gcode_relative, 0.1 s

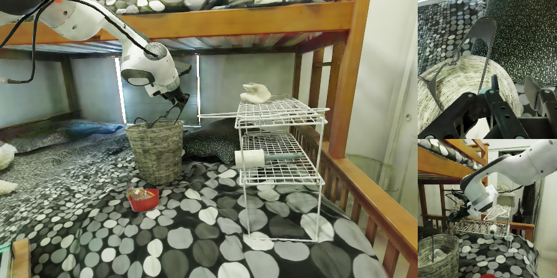R 713 412 361, 54 61 -58, 62 -75 -22, 36. Camera 217 -492 503, 57 77 -29, 80 -60 -2

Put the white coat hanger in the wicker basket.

G91 G1 X-6.3 Y-13.0 Z3.9 A-1.7 B-1.3 C2.0 S35.8
